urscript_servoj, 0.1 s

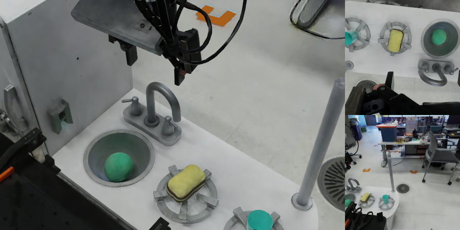R joints 11 21 -5 -130 2 153 -5, 541 57 346, 2 0 -100, -17 99 -1, 87. Camera 135 -335 878, 50 44 -75, 66 -75 0
servoj([0.1980, 0.3743, -0.0887, -2.2639, 0.0303, 2.6671, -0.0807])
rq_move(1)

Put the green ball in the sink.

servoj([0.1859, 0.3445, -0.0804, -2.2859, 0.0340, 2.6333, -0.1151])
